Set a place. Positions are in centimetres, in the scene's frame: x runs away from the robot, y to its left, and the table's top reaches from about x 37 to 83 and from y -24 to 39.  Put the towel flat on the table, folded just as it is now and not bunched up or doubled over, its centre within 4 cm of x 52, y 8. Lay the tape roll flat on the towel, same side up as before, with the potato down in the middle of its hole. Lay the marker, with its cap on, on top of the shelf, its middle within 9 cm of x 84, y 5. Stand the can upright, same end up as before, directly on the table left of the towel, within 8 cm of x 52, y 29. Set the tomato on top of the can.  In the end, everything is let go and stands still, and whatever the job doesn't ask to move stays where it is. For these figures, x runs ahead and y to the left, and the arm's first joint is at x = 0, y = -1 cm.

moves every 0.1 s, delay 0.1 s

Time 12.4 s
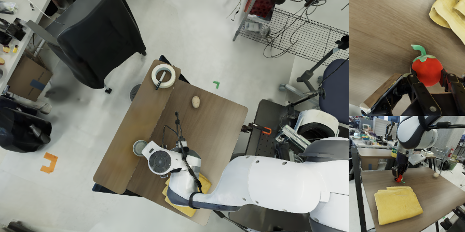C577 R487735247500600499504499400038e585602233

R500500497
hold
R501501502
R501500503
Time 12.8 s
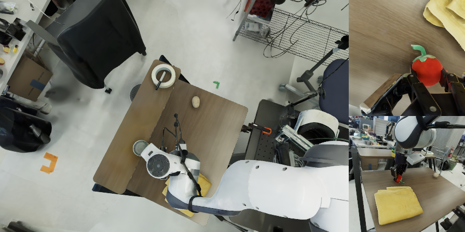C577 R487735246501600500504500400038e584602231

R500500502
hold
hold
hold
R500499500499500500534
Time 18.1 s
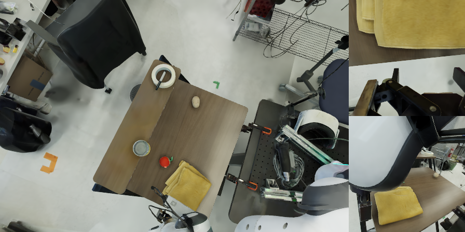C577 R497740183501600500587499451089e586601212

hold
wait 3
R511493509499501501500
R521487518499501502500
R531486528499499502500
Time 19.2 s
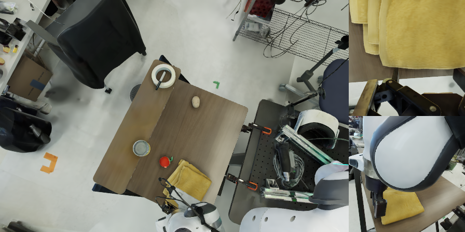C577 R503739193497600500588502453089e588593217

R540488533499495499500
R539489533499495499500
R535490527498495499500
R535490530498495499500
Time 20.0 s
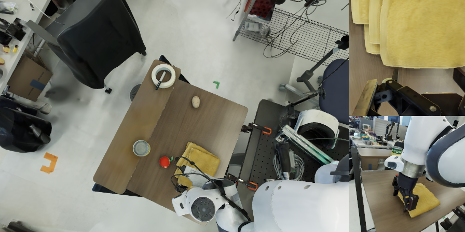C577 R518738214497600500592502462089e591584228

R530490526498495500500
R531490529498495500500
R531491532498495500500
R528491527498495500500
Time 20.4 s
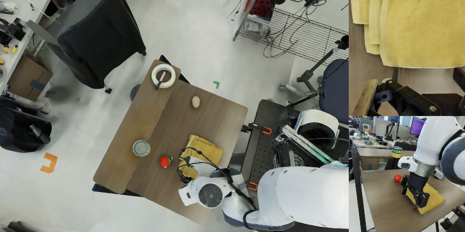C577 R524738224498600500594502466089e593581233

R521492517499497499500
R514492506
R507490490499499498500
R503488480500499497500
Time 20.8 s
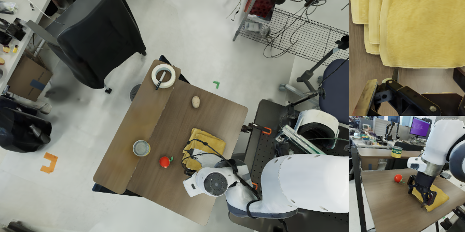C577 R528738231498600500595502469089e594579237

R502472476
R500457475
R502461482
R505470490500503498500
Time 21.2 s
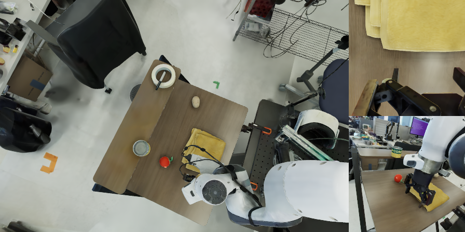C577 R526733224499600500596501472089e596577235

R510483496500503498500
R514492498499503497500
R514495498499503497500
R513495498499504497500
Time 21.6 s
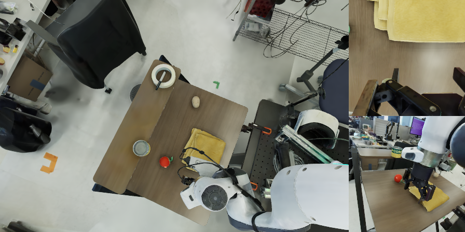C577 R526729223499600501596502472089e598573234

R510494498499503498500
R506494498
R503495499
R501497500
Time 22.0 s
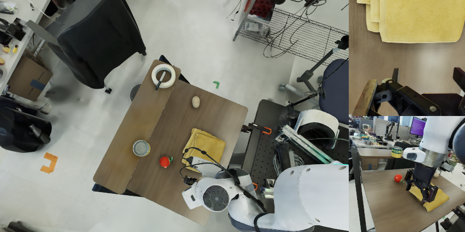C577 R528728223501600500595500470089e599572234

hold
hold
R499502500
R499502499
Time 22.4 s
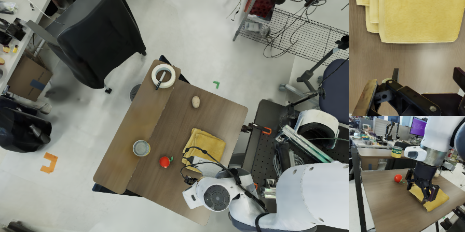C577 R529727223501600500595499469089e599571235

R499502499
R499502500
R499502500
R499502500
R499502500
R499502500
R499502500
R499502500
R499502500
R498501500
R498501500
R497500500
R497500500
R495487502500503501500
R492474503499507502500
R481461511498515503500
R472451518498521503500
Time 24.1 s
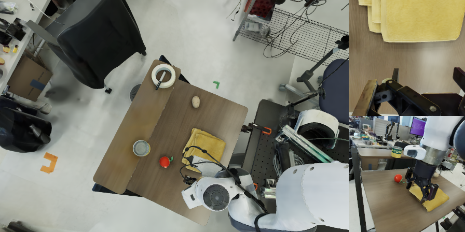C577 R527725223499600499594500466089e600570235

R464448526498524503500
R459450528497526502500
R461459526497525502500
R463466523497523502500
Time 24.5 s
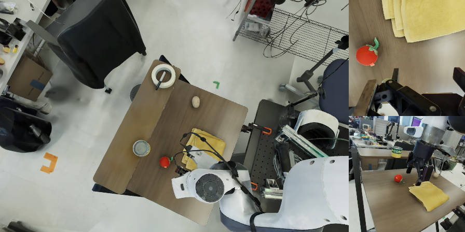C577 R515711231494600498584503445089e604567237

R468474519497520501500
R469477519497519501500
R467479520497520501500
R467482520498519501500
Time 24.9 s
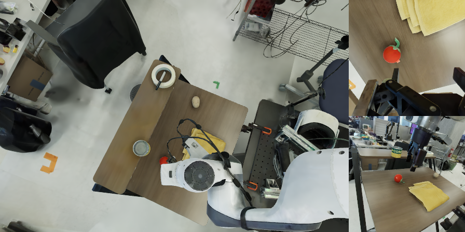C577 R504702237491599496571504429089e604566238

R464484521498519501500
R462485521497519501500
R463487520497518501500
R461487521497519501500
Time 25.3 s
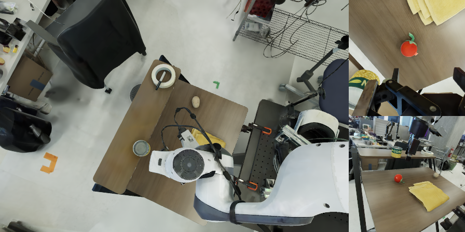C577 R494696244487599495556503417089e603568239

R460487522497520501500
R461488521498519501500
R461489521498518501500
R462491519498517501500
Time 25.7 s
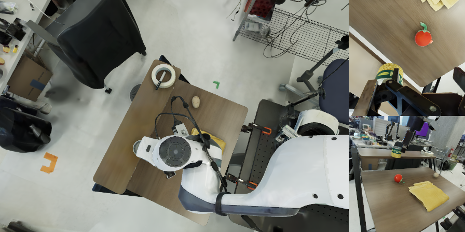C577 R484692251484599495540502408089e599573241

R465492516498515501500
R469494513499513501500
R478497507500509500500
R481500505500508500500
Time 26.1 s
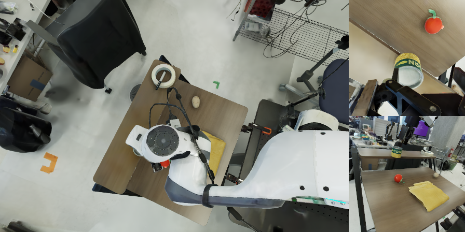C577 R475689256481598496526501404089e596578242

R483501504500507500500
R484501505500507500500
R486501505500507499500
R487501505500506499500
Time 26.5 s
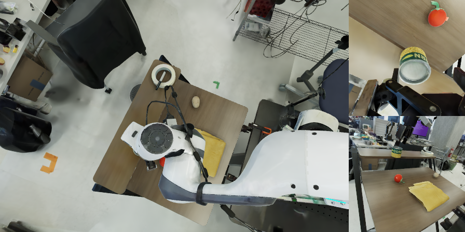C577 R471689258480598496520500402089e594581242

R488500504500506499500
R488500503500505500500
R489500503500505500500
R492500501500504499500
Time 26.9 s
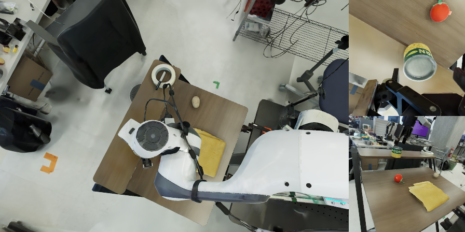C577 R468689260479598497515500401089e593584242

R495500500
R497500499
R497500499
R498500499
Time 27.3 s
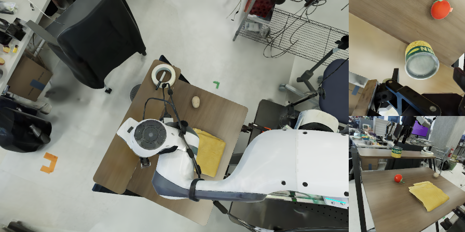C577 R467689260479598496514499401089e592585242

R498500499
R499499498
R499500499
hold
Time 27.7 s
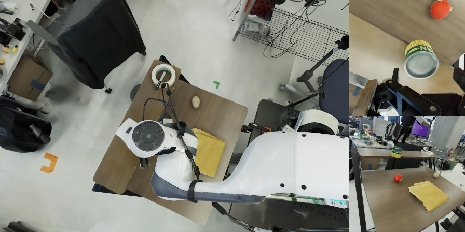C577 R466689260480598497513500401089e591586241

hold
hold
hold
hold
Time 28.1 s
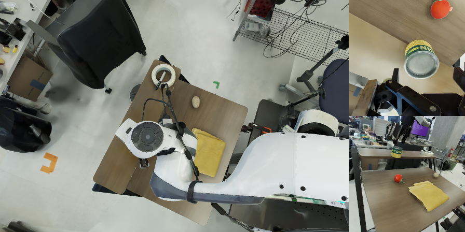C577 R466689260480598497512500401089e591586241

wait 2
R498508501
R496516501
R494521502
R493522503
R492519503
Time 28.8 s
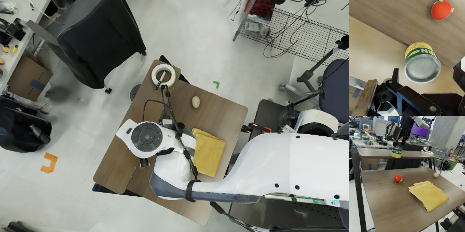C577 R466693260481598497512500401089e590589241

R493511503
R493508503
R494507503
R495508502
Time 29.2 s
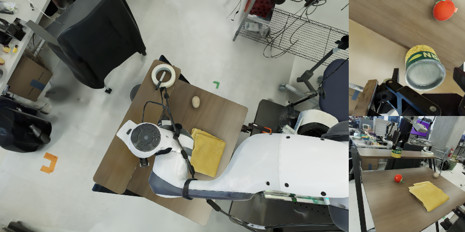C577 R466697260482598497512499401089e589592241

R496509502
R495510502
R495507502
R495505502500499503500
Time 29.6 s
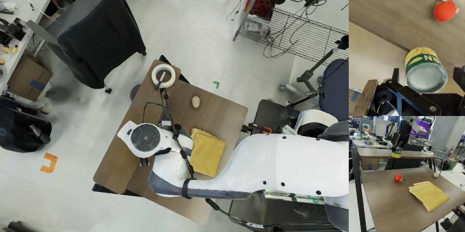C577 R466700260482598497512499401089e588594241

R495502502500499503500
R495500502
R495500502
R495500502
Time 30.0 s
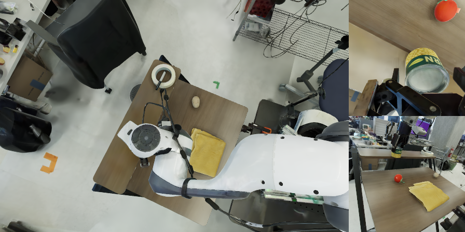C577 R465700260482598497512499401089e588594241

R497500501
R498501501
hold
hold
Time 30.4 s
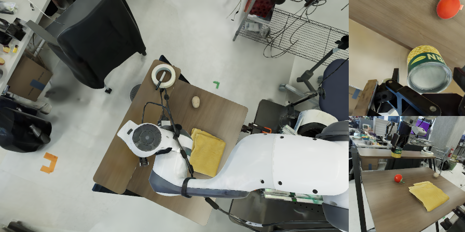C577 R464700261480598497512500401089e588595242

hold
hold
hold
hold
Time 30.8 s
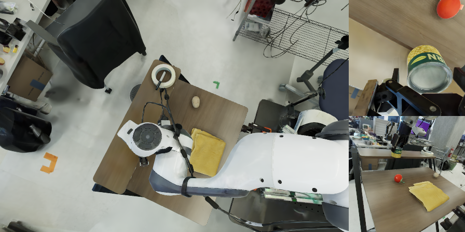C577 R464701261480598497513499401089e588595242

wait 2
R501500500500500500460
R501500500500500500460
R501500500500500500460
R501500500500500500460
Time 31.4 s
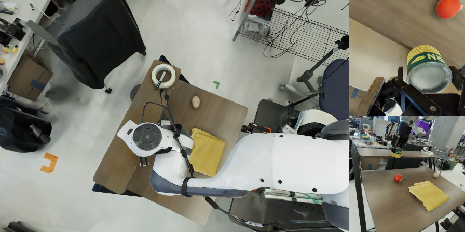C577 R464701261480598497513499401071e588595242

R501500500500500500460
R501500500500500500460
R501500500500500500460
R501500500500500500460
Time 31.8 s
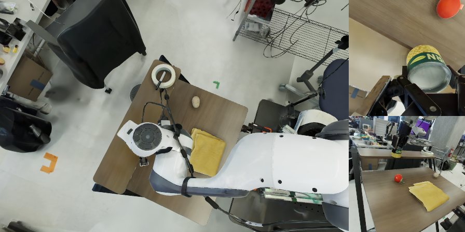C577 R464700261480598497513499401064e588595242

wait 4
R504489497
R506479495
R516481484
R526485475
R532491470
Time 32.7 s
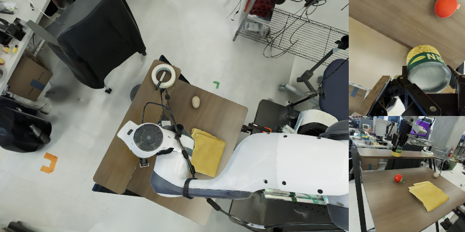C577 R465698259479598496514499401064e589592241

R537499466
R540504465
R542506465501503498490
R534503474501503499490
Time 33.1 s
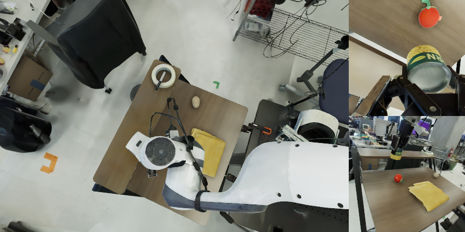C577 R473700249479598496516499401064e592583238

R533503475501503499490
R533504476501503499490
R536507473501503499490
R529504478502503499490
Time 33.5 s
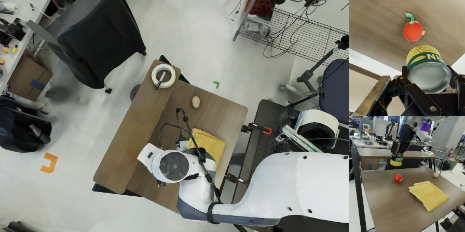C577 R482703241480598495515498401064e595578235

R529505476502503500490
R529506476502503500490
R532509474502503500490
R527506481502503500490
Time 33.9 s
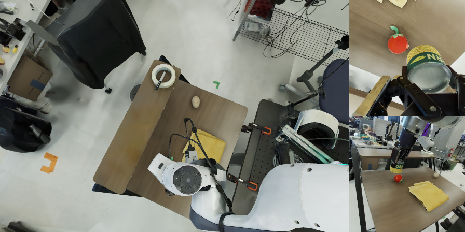C577 R490708232480598495515498401064e596575232

R527507480502503500490
R527508480502503500490
R529511476502503500490
R523507481502503500490
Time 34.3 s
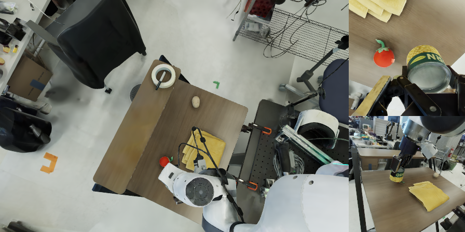C577 R498713225480598495515498401064e597573228

R524509480502502500490
R524511480502502500490
R526514478502502500490
R520510483502503500490
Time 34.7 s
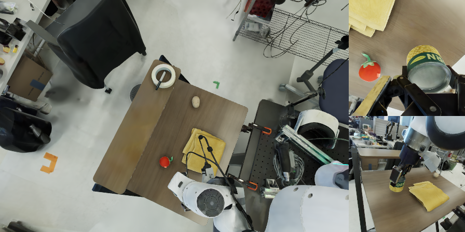C577 R506718217480598495515498401064e598573225

R517512484502503500490
R513513487502502500490
R511515488
R508515490
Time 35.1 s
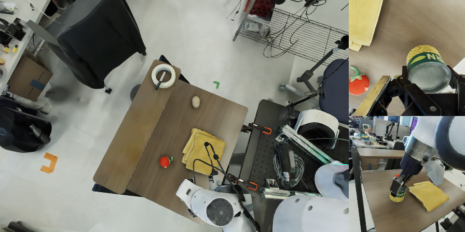C577 R513722211481598495515498401064e598573221

R503516494502503501490
R499515498501503501490
R496514501501503501490
R494512502
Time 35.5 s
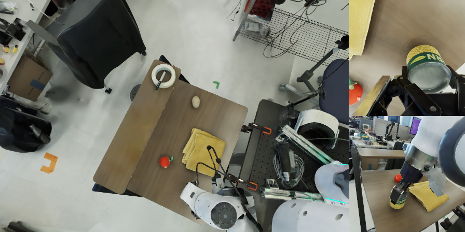C577 R516727209481598496515499401064e597575219

R493511501
R492511501
R491511501
R490510500
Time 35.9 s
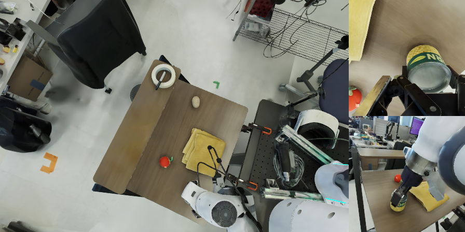C577 R517730209481598496514499401064e595577219

R489507500
R489505500
R488503500
R489502500
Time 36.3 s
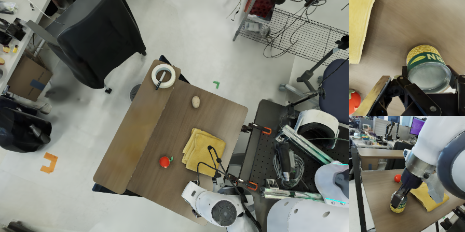C577 R517731209481598496514499401064e595578219

R489502500
R491502500
R494503500
R497502500
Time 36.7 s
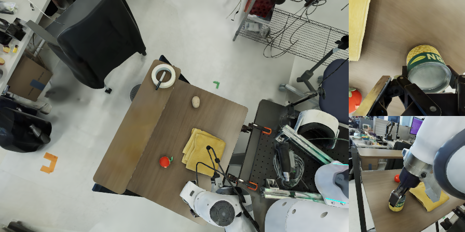C577 R515731209479598496512499401064e594579218

hold
hold
R502499501
R502499501
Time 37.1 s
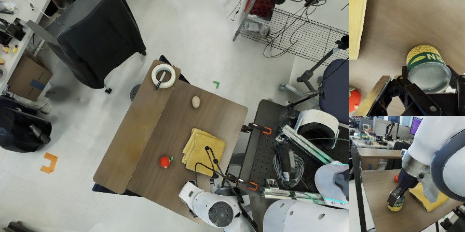C577 R514732209479598497512500401064e594580217

R502499500
R502499500
R502499500
R501498500
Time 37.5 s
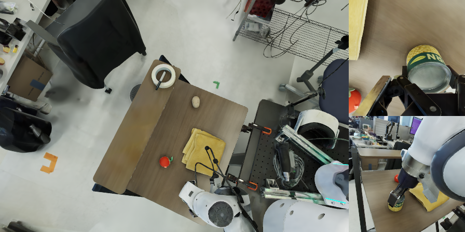C577 R514732209480598497512500401064e594580217

R501498500
R501498500
R501498500
R501498500
R501498500
R501498500
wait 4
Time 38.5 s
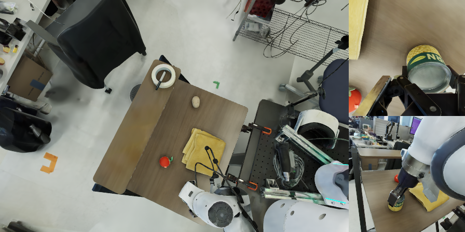C577 R514732209480598497512500401064e594580217

hold
R502500500500500500526
R501500500500500500526
R501499500500500500526
R501499500500500500518
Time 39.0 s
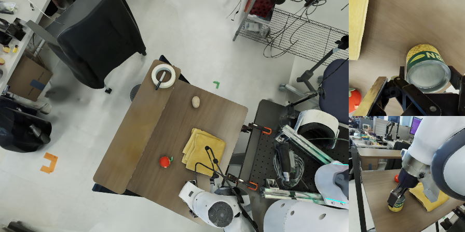C577 R514732209480598497512500401076e594580217

R501499500500500500509
hold
R500486500
R499473501500499499500
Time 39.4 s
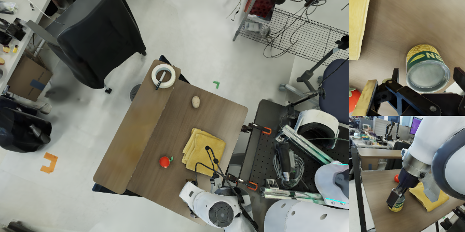C577 R514731209480598497512500401090e594579218

R493462509501498497500
R488455518501498495500
R481462529501497494500
R475473537501497494500
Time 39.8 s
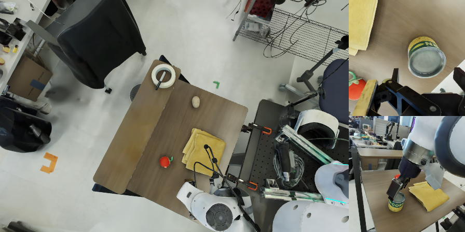C577 R513722211483599498513500401090e598573219

R471485540501496495500
R468498539501496495487
R465506537500495495487
R462512535500495495490
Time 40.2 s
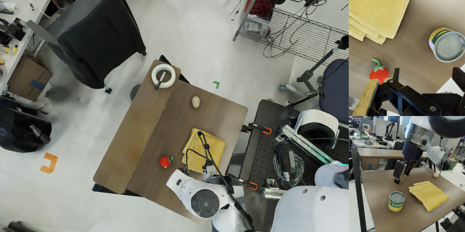C577 R507714224489599499514501401082e599571225

R468515523499496497500
R467519523499496497500
R467522522499495496500
R466521524499495496500
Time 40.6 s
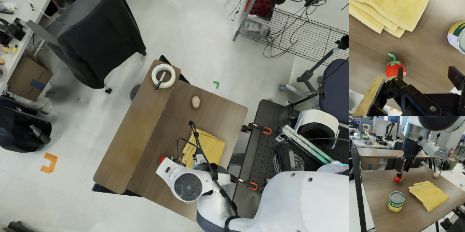C577 R501715234494600500515501401076e596575229

R466520522499496497500
R469520519499496498500
R473520515499496498500
R476519511499496499500
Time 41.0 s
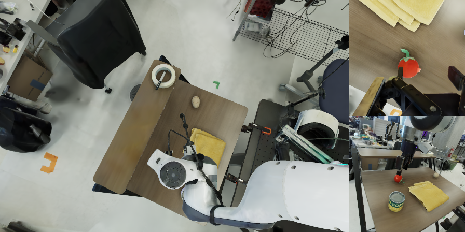C577 R495717241498600500517501401076e592582232

R478518508499497499500
R480516506499497499500
R482515505499497499500
R483514505499497500500
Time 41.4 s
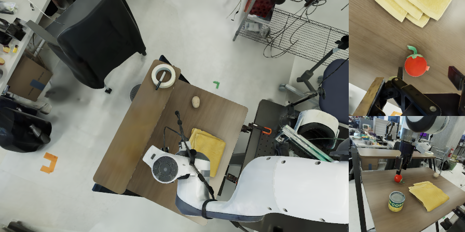C577 R492720245500600501518501402076e590587234

R484514505499497500500
R485514505499497500500
R487513503499497500500
R488512501499497500500
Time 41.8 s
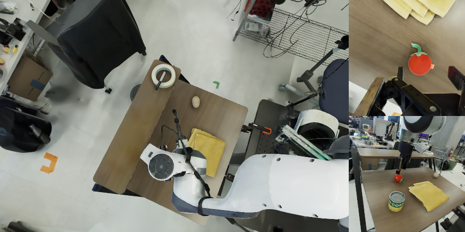C577 R490721246501600501518501402076e589589234

R490511499499497500500
R490510499499497501500
R491509499499497501500
R491509498499497501500
